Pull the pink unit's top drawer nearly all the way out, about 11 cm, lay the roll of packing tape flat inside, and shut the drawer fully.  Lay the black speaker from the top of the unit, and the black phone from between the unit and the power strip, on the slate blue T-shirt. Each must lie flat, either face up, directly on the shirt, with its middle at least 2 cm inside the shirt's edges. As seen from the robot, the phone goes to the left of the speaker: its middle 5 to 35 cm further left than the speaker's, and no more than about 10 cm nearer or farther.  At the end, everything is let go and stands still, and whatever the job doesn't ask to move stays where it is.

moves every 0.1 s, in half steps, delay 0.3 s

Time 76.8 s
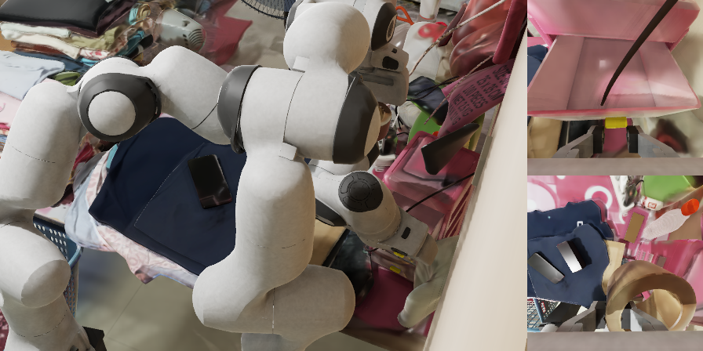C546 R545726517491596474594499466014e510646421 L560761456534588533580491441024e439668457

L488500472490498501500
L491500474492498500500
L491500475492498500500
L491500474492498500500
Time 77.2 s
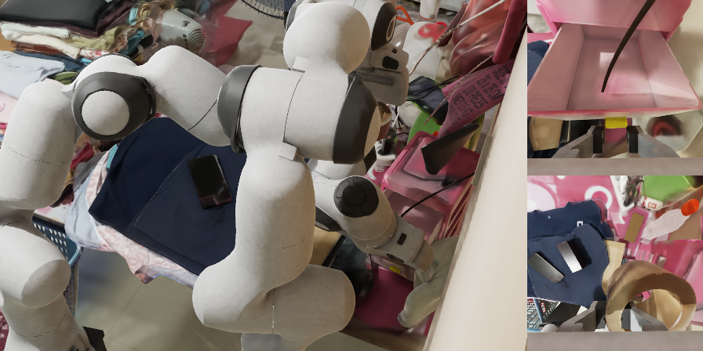C546 R545726517491596474594499466014e510646421 L558761453533589532581491442024e438666456

L490500472494498500500
L493500475494498500500
L496500478494496500500
L500500484494496500500
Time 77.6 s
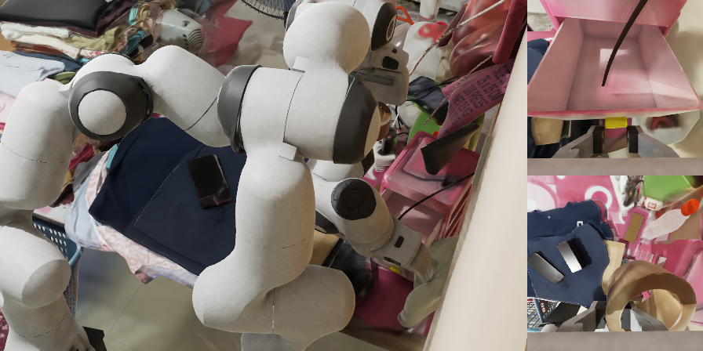C546 R545726517491596474594499466014e510646421 L557761451533589532581491441024e437665456

L501500487494498500500
L503500487494498500500
L503500487494498500500
L503500487494498500500
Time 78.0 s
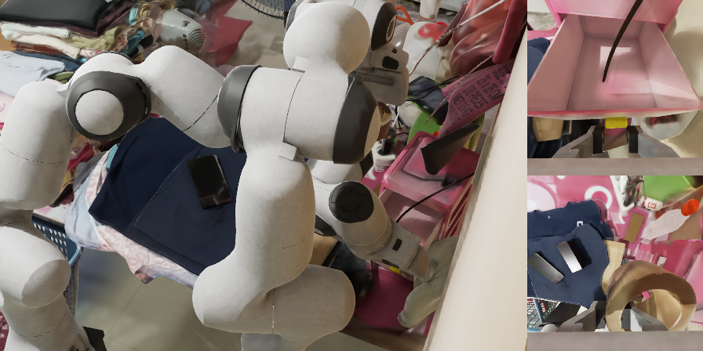C546 R545726517491596474594499466014e510646421 L556761450533589531581491442024e437665455

L503500489
L504500491
L504500493
L507500494
L507500496
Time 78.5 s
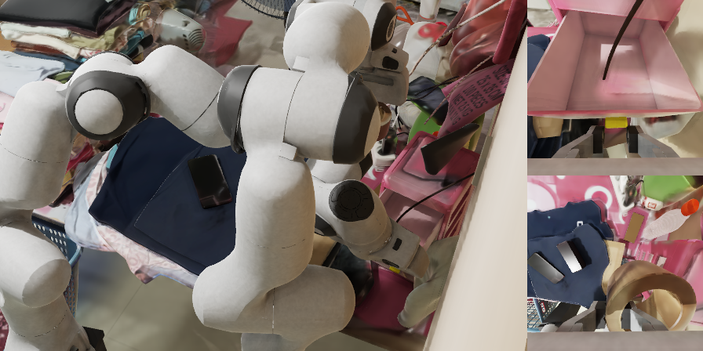C546 R545726517491596474594499466014e510646421 L556761449532590530581490443024e437665455

L505500496
L506500498
L506500498
L506500498499502498519
L506500498499502498519
L504500501500500500512
L502504506
